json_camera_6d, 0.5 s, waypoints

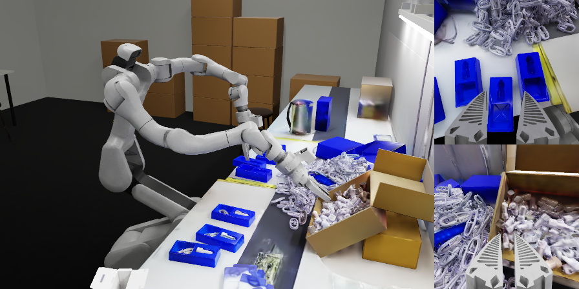R 430 203 1564, 76 64 15, -10 34 -93, 33. L 186 56 2071, 23 96 18, -58 28 -76, 96. Base. Camera 836, 0 -94 -34
{"right": {"position": [0.430, 0.203, 1.564], "rotation": [0.646, -0.692, -0.321, -0.097, 0.343, -0.934], "gripper": 0.033}, "left": {"position": [0.186, 0.056, 2.071], "rotation": [0.783, -0.067, -0.619, -0.580, 0.285, -0.764], "gripper": 0.096}, "base": [0.000, 0.000, 0.000]}

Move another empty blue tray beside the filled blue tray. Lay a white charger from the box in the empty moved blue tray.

{"right": {"position": [0.433, 0.198, 1.562], "rotation": [0.643, -0.696, -0.321, -0.097, 0.342, -0.935], "gripper": 0.033}, "left": {"position": [0.188, 0.055, 2.086], "rotation": [0.792, -0.070, -0.606, -0.565, 0.291, -0.772], "gripper": 0.098}, "base": [0.000, 0.000, 0.000]}
